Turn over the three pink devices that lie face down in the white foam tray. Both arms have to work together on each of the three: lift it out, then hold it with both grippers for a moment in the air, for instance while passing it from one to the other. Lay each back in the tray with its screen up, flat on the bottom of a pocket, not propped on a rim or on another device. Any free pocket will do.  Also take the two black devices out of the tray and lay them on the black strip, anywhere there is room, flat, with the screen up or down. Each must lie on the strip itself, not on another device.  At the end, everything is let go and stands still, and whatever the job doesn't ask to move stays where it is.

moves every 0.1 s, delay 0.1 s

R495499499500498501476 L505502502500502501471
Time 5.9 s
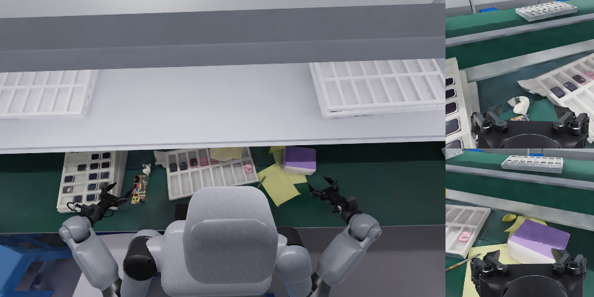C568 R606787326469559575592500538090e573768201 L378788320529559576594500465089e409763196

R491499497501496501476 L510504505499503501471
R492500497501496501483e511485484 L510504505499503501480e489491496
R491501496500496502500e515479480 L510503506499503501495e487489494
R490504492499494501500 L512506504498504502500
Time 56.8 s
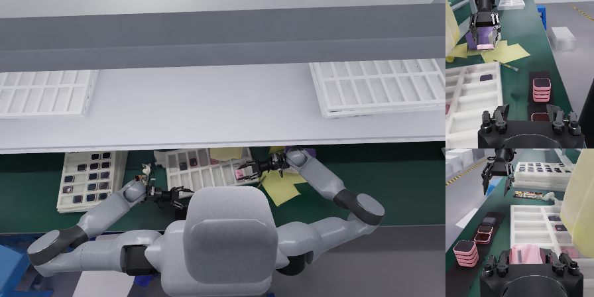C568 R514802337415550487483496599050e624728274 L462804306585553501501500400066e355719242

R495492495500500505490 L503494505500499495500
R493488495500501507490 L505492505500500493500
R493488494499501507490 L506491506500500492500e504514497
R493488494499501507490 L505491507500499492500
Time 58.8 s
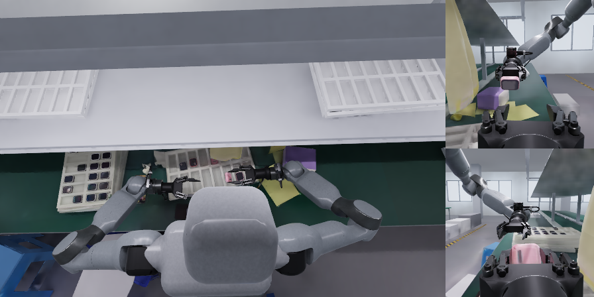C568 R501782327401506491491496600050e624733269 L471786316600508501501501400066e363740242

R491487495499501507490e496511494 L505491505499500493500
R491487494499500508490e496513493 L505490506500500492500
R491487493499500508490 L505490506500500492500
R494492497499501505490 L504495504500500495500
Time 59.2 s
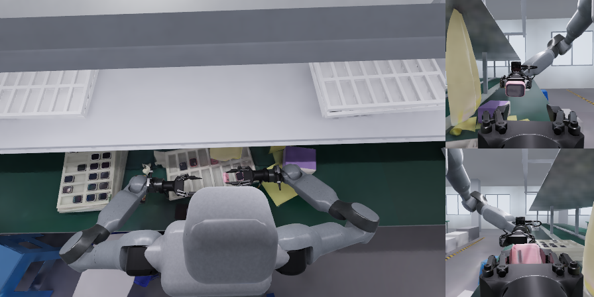C568 R498777325400496492492497600050e623736267 L473782318600497501501500400066e366745243

R495490498500501506490 L504494504500499495500e508512498
R493486497500501508490 L506491503499499493500
R492486496499500508490e494515492 L506490503499500492500
R492486496499500508490e493517490 L506490503500500492500
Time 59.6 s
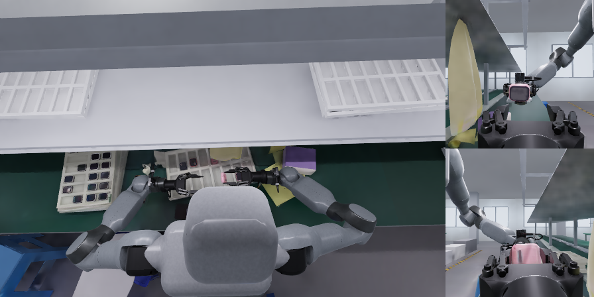C568 R496773324401487493494497600050e622739266 L475779319599488502502500400066e369750243

R492486497499501508490 L506490504500499492500
R495491497499501505490 L504494502500500495500
R495489497499501506490 L504494501500500495500
R494486498499501508490e492516490 L506490502500500493500
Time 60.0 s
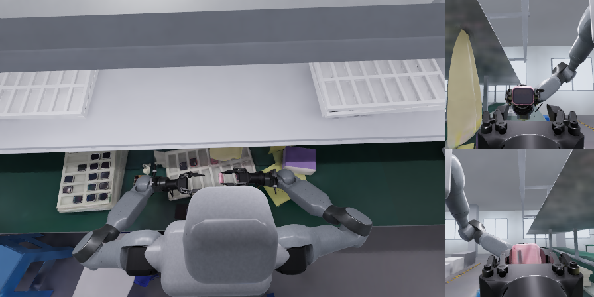C568 R493769323403478495495498600050e619744263 L477776320598479502502501400066e373754244

R492485496499501508490e489520487 L508490500499500492500
R493485497499501508490 L507490501499500492500
R494487496499500507490 L506492500500500493500
R494487498500501507490 L506492500500499493500
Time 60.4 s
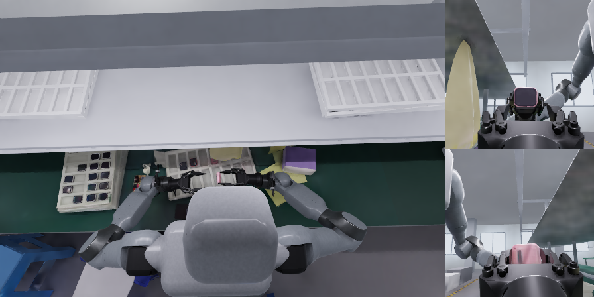C568 R491763322405468496496500600050e616749260 L479771320595468502502500400066e376758244

R494486497500501507490e487519488 L506491500499500493500
R496490498500500505490e489515488 L504495499499500496500
R498495499 Le505505497
Le504504497
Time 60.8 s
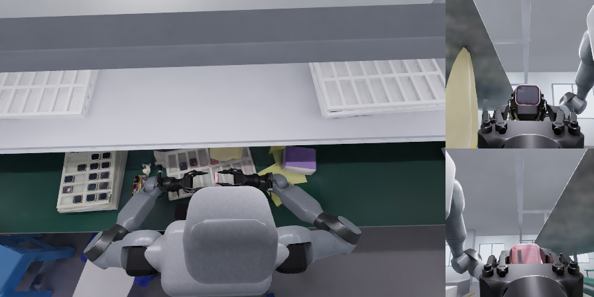C568 R489759321408461497497500600050e613754257 L481769320592462502502500400066e379761244

hold
hold
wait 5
L504498500
L508497500
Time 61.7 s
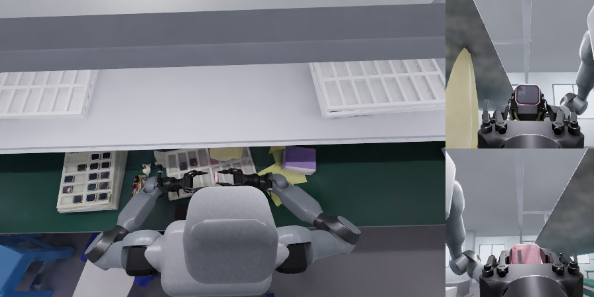C568 R489759321408461497497500600050e613754257 L482769320592461502502500400066e380762243

L506497500
L506497500501500500500
L507497501
L508495501
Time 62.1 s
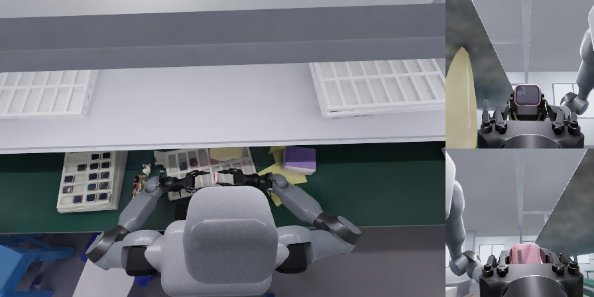C568 R489759321408461497497500600050e613754257 L484768320592462502503500400066e380762243

L507496501
L506497500
L505497500
L505497501
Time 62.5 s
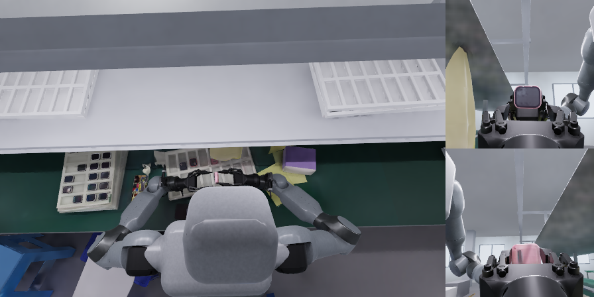C568 R489759321408461497497500600050e613754257 L487767321592462502503500400066e381763244

L504498501e505504499
L504498500501500500500e505505499
L504497500
L504497501
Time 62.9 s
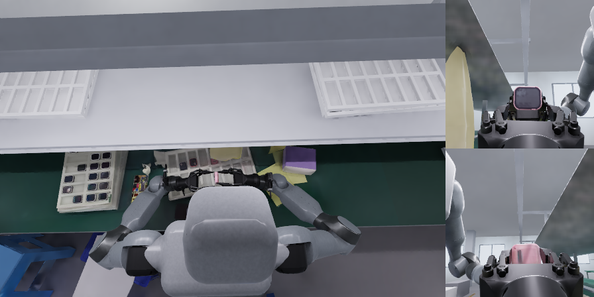C568 R489759321408461497497500600050e613754257 L489766321592462502502501400066e382764243

L504498501
L504498501
L505497500
L504497500
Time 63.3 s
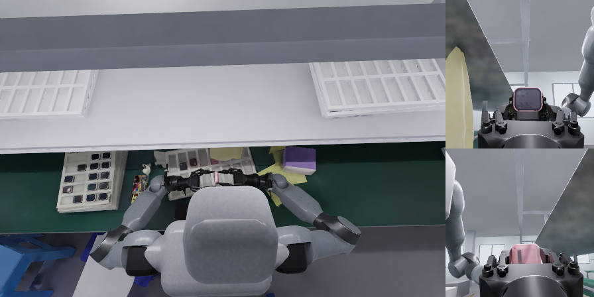C568 R489759321408461497497500600050e613754257 L490765321592462502503501400066e383765243

L504498500
L504498501
L503498501500500499473
L501499501500500499473
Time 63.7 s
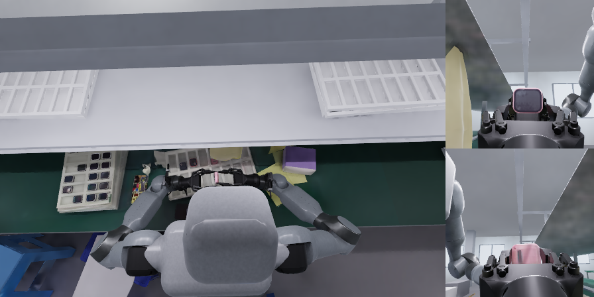C568 R489759321408461497497500600050e613754257 L492764321592461502502501400062e383765244

L500500501500500500482
L499500501500500500489
L499500501500500500489
L500500500500500500489
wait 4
R500500500500500500515
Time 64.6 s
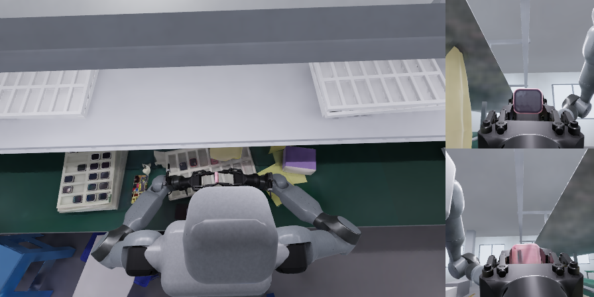C568 R489759321408461497497500600050e613754257 L492764321592461502502501400050e384765244

R500500500500500500515
R500500500500500500512
hold
hold
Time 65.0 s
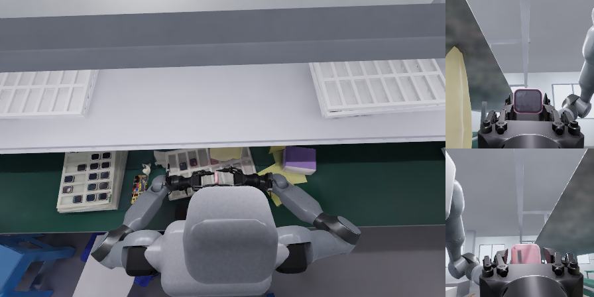C568 R489759321408461497497500600063e613754257 L492764321592461502502501400050e384765244

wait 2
R505504500 L496501500
R510508500500500501500 L493503501
R509509501e494509491 L493504501
R508509501499501501500e491511488 L492505501500499502490
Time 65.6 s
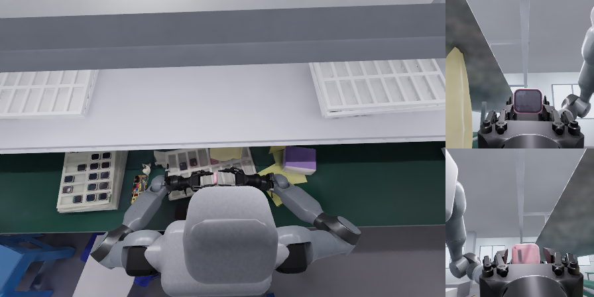C568 R491761321408460497497499600063e613755256 L490765321592461501502501400050e383765244

R510509500499501502500 L491506501500499503490
R511511500499500502500 L490506501500500503490
R512511501500500502500 L491506500500500503490
R511511501e491510493 L490506501500499504490
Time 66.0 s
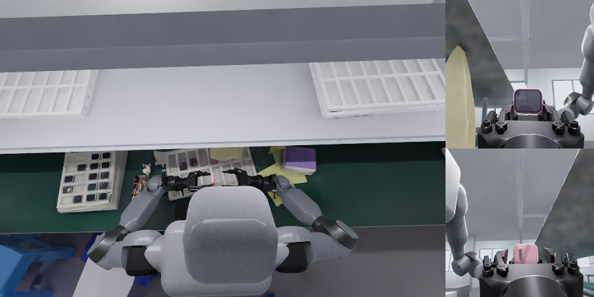C568 R495764321409458497497500600063e610758253 L487767321593464502503501400050e381763243

R509509501500500501500e490510491 L492505500499500503490
R506507501 L491506500499500504490
R505506501499501501500 L490509501499499507490
R506505500 L489510501500499508490
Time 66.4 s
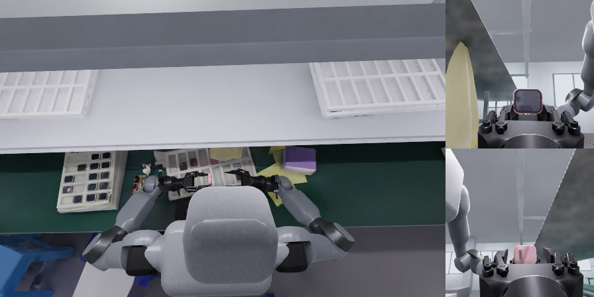C568 R499767321410456497497499600063e608761251 L483770321595470503503500400050e378760242

R506506500500500501500 L489509500500500507490
R506505500e492508496 L489509500499499507490
R503503501e492507495 L489509500499499508490
L489509500499500508490
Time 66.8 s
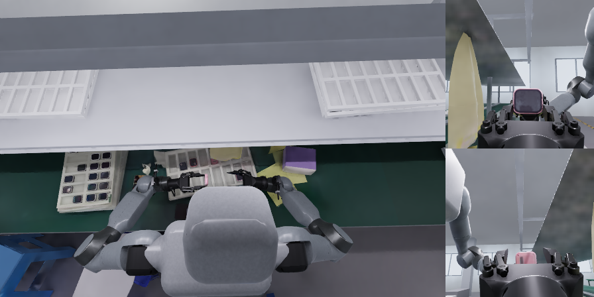C568 R501768321411455497497499600063e606762250 L479774321598481505505500400050e373754241

L489509501499500508490
R499502499 L489510500499499508490
R499502499 L489509500500499507490
L490509500500500507490
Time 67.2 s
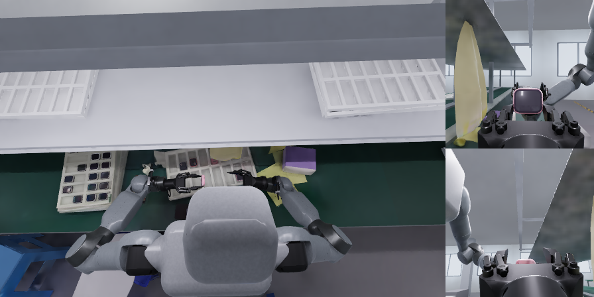C568 R501769321411455497497499600063e606763249 L474778321600492506505499400050e369749241

L489510501499499508490
L489510500499499508490
Re495504496 L489509499499500508490
Re495504496 L489509500499500508490
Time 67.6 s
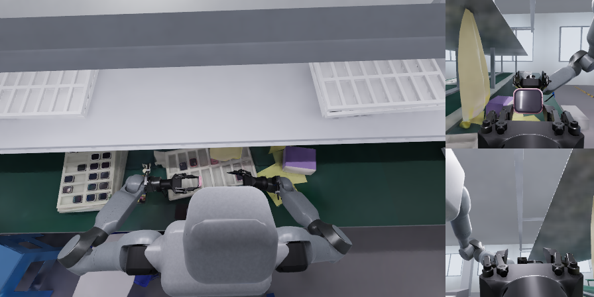C568 R501769321411455497497500600063e606763249 L469782321600503506507498400050e365743240

L489509501500499508490
L489509500500499508490
L489509500499500508490e496491497
L489510500499499508490e496492497
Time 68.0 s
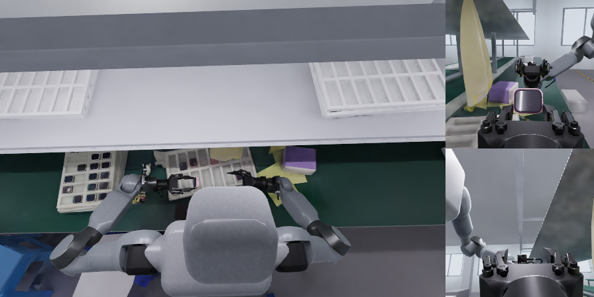C568 R501769321411455497497500600063e605764248 L465786321599515507508498400050e362738240

L490509500499499507490
L489509500499500507490
L489509501500500508490
L489509501500499508490
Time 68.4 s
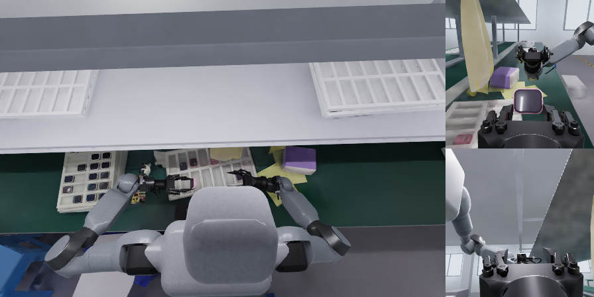C568 R501769321411455497497500600063e605764248 L460790321596526508509497400050e360734239

L489509500499499508490
L489510500499499508490
L489509501500500508490
L489509500499500508490
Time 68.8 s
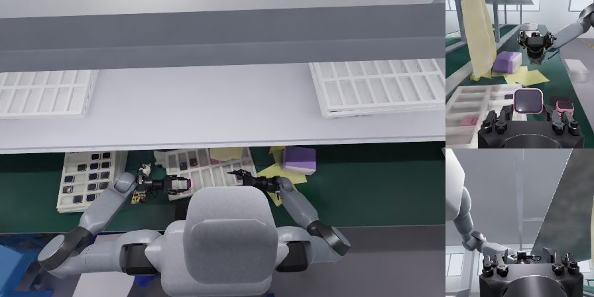C568 R501769321411455497497500600063e605764248 L456795321593537509510497401050e358729239

L489508501499499507490
L489509501500499507490
L489510500499499508490
L489509500499500508490
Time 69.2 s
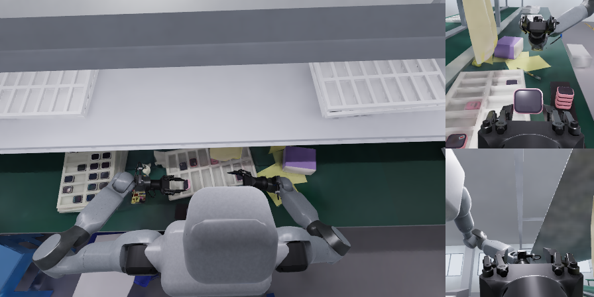C568 R501769321411455497497500600063e605764248 L451799321588547509512497401050e357725240

L489508500500500508490
L489509501500499508490
L489509500499499508490
L490509499499500507490
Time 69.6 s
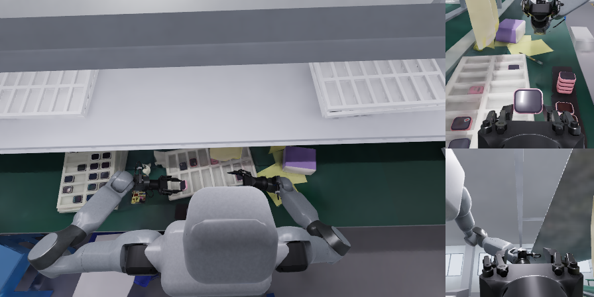C568 R501769321411455497497500600063e604764248 L446803321582557509513497401050e356721240

Re497503497 L490509500499500507490
Re497503497 L489509501499499508490
L489509501500499508490
L489509500500500508490
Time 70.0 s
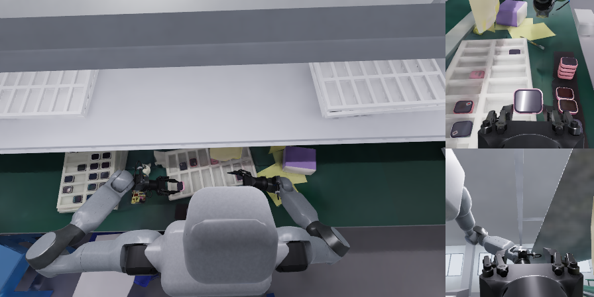C568 R501769321411455497497500600063e604765248 L441807321575566509515497401050e355719241

L489509500499500508490
L489508501499499507490
L489508501499499507490
L489509501500500508490e501504499
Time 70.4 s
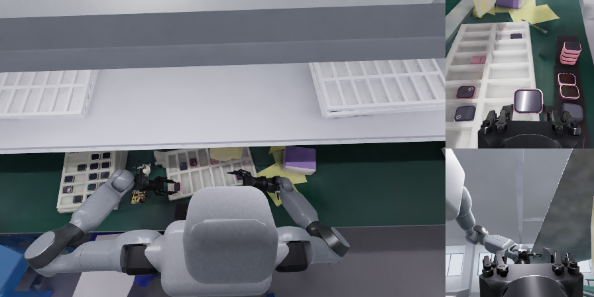C568 R501769321411455497497500600063e604765248 L437811321567574509516497401050e355719241

L490509501500500508490
L491508500499499507490
L491509501499499508490
L493510502499500508490
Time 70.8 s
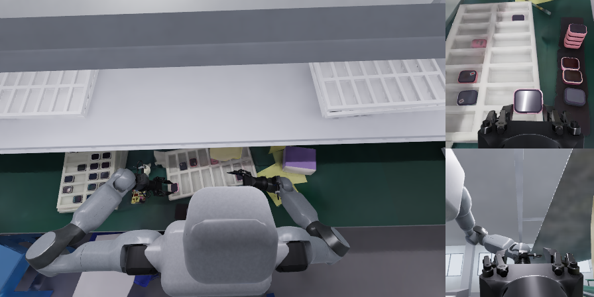C568 R501769321411455497497500600063e604765248 L432815321557581508517498402050e355720242

L496510502499500507490
L495509503500499506490
L495508502500499506490
L497505501500500504490
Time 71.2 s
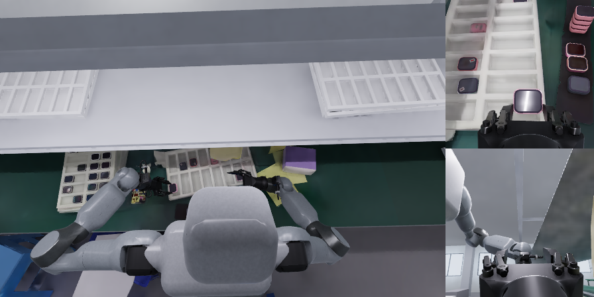C568 R501769321411455497497500600063e604765248 L428819322548587507518498402050e356724243

L501504501500500503490
L500506503500500504490
L502507502499500504490
L501506503499499504490
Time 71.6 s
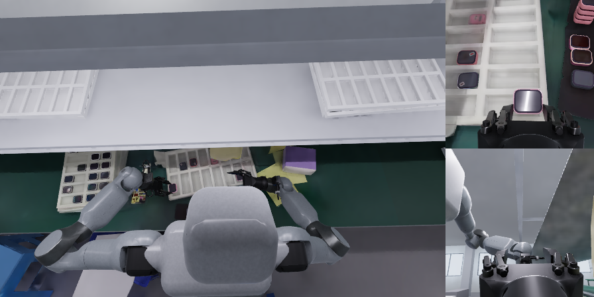C568 R501769321411455497497500600063e604765248 L428822322543590507519499402050e357727244

L501505503500499503490
L500504503500500503490
L500504502
L501504502500500502490
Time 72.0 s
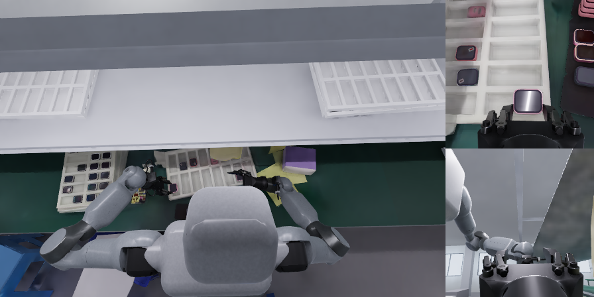C568 R501769321411455497497500600063e604765248 L428824323539592507519499402050e358730245

L499505502500499503490
L501504502500500503490
L501503501
L502503501500500502490
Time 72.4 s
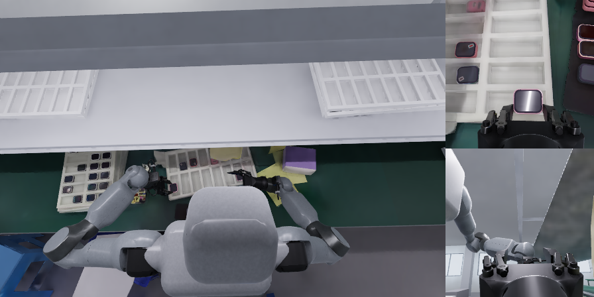C568 R501769321411455497497500600063e604765248 L428826324535593506519499402050e359732246

L500504502499499503490
L502504502
L500504503500500502490
L500505502500500503490
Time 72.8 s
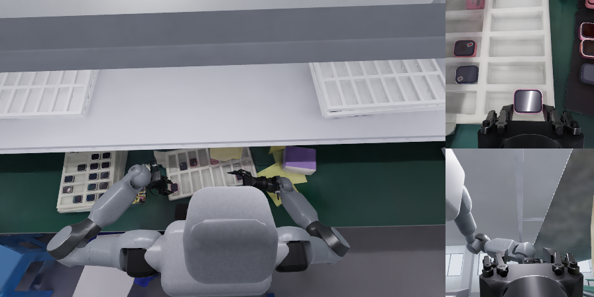C568 R501769321411455497497500600063e604765248 L428827325532594506520499402050e360735248

L501503501
hold
hold
hold
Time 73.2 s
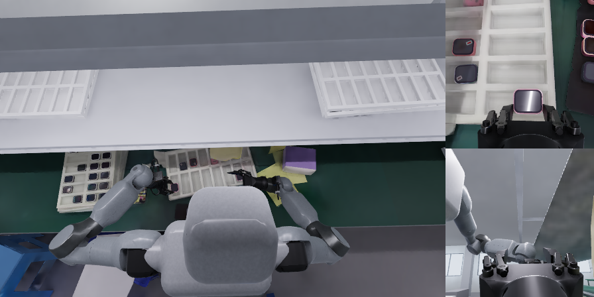C568 R501769321411455497497500600063e604765248 L428828325531595506520500402050e361736249

hold
L499503501
L500507500
L500512500
L500514499
L500514499
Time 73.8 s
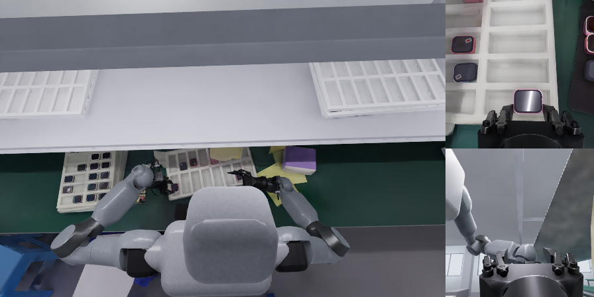C568 R501769321411455497497500600063e604765248 L428832325530595506520500402050e362737249

L500514499
L500515499
L500511498
L500507498
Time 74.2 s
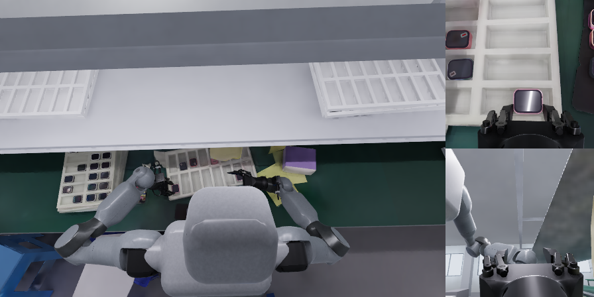C568 R501769321411455497497500600063e604765248 L428837325530595506520500402050e363740249

L500505500
L501503499500500500514
L501501499500500500510
L500501499500500500507
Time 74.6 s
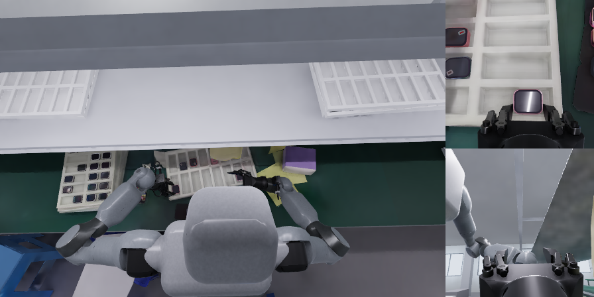C568 R501769321411455497497500600063e604765248 L428838325530595506520500402055e364741249

hold
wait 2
L500496500
L499491500
L498487500e498498496
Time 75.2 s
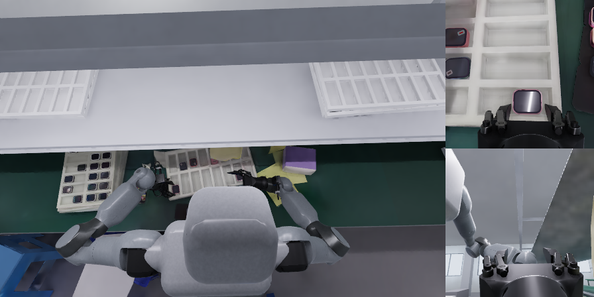C568 R501769321411455497497500600063e604765248 L428838325530595506520500402059e363740248

L498485500e498497496
L498485500
L498485500
L500486502
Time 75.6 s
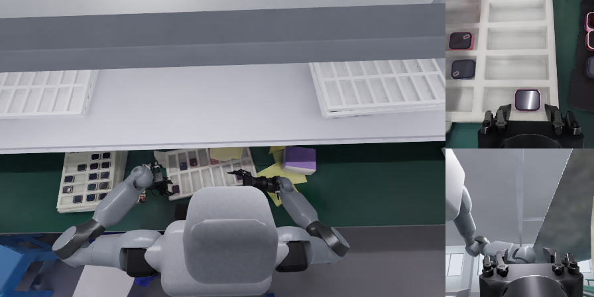C568 R501769321411455497497500600063e604765248 L427832325530595506520500402059e362738247

L503486503
L504485505
L504487505500500499500
L507491507501500498500
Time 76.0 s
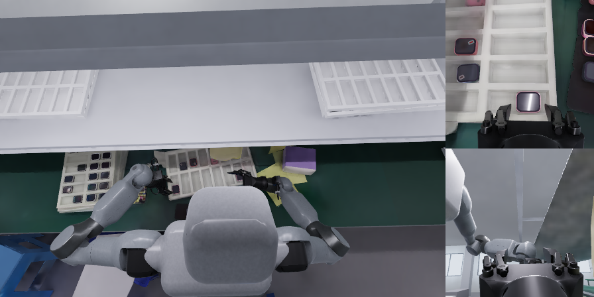C568 R501769321411455497497500600063e604765248 L428827326531595506520499402059e362737248

L509495509
L512497510500500498500
L512497510
L511498510500500498500e508514505
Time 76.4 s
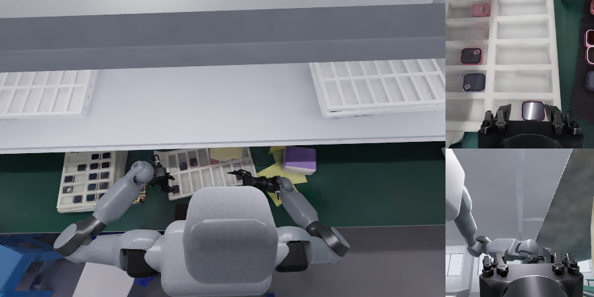C568 R501769321411455497497500600063e604765248 L432825329533594506520500402059e363740251

L511497510e508514504
L507498507
L508498508501499499500
L510500508501499498500
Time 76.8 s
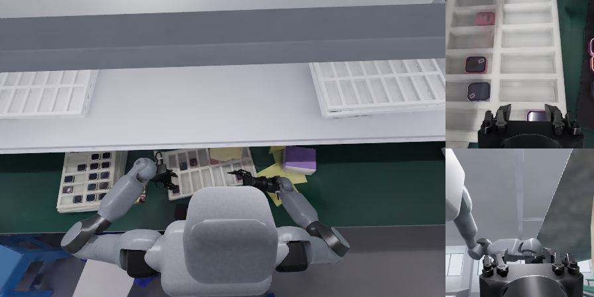C568 R501769321411455497497500600063e604765248 L436824332534594506520500402059e366744253

L511500509
L511500510500500499500
L512499510500500498500
L511499510
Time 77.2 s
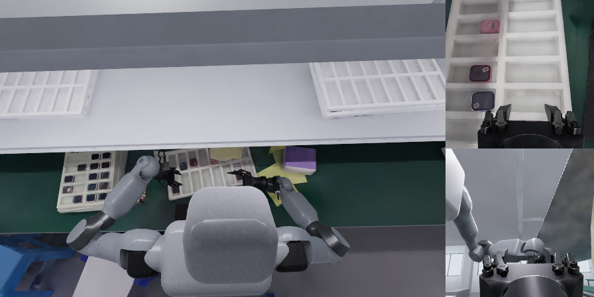C568 R501769321411455497497500600063e604765248 L440824336537593507520500402059e369748256

L511500509500500498500
L510500509
L510500508
L511499509500500499500
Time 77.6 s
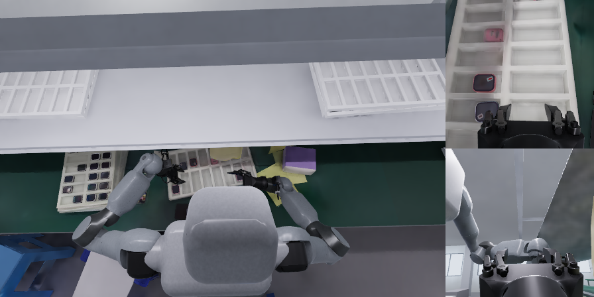C568 R501769321411455497497500600063e604765248 L444824340539592508520500402059e371751259

L512499509500500498500
L511500510
L511500510501500498500
L511499509
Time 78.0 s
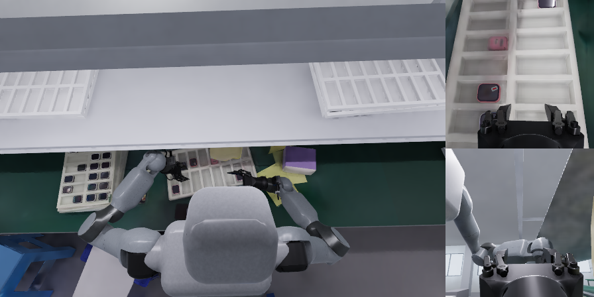C568 R501769321411455497497500600063e604765248 L449824344540591508520500402059e374753263

L511499509
L511499509500500498500
L510500509
L510500509
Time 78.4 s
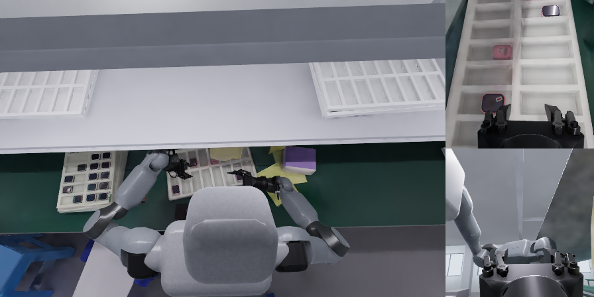C568 R501769321411455497497500600063e604765248 L454824347543590509520500402059e377756266

L512499510500500498500
L512499509
L511499509500500498500
L511499509
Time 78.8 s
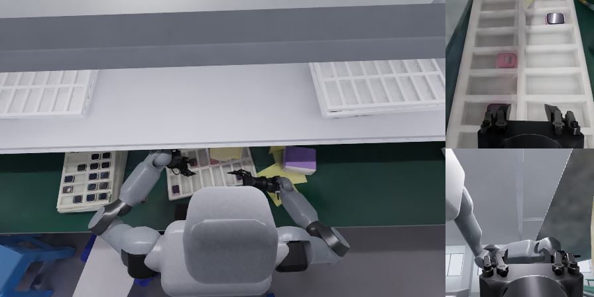C568 R501769321411455497497500600063e604765248 L458824351545589509520500402059e381758269

L511500510500500499500
L510500509501500498500
L510500508
L511500509
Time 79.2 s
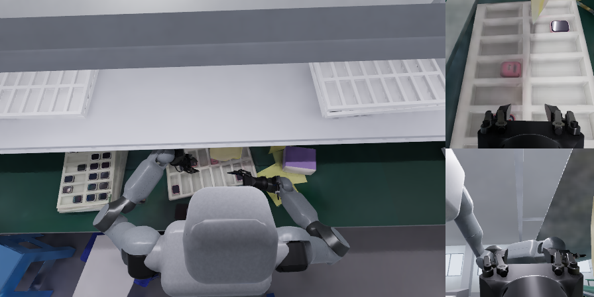C568 R501769321411455497497500600063e604765248 L462824355546588509520500402059e384759273

L512499510500500498500
L511499510
L511500509500499498500
L511499510
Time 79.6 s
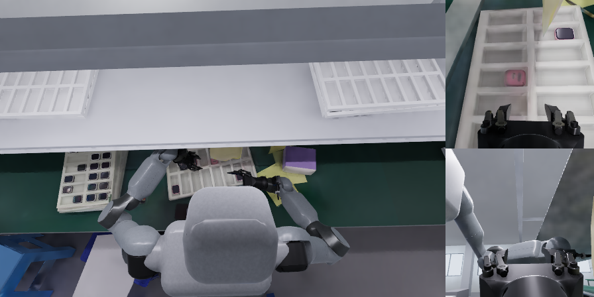C568 R501769321411455497497500600063e604765248 L467824359548587510520500402059e387761276

L511500509500500499500
L510499509
L509502507500500498500
L508503507
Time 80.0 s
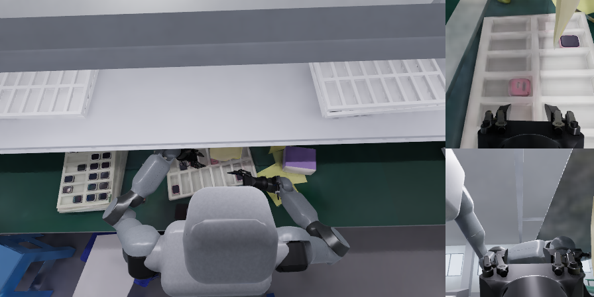C568 R501769321411455497497500600063e604765248 L472824362550586510520500402059e391762279

L507504507
L507503507501500499500
L506503506
L506503505500500499500
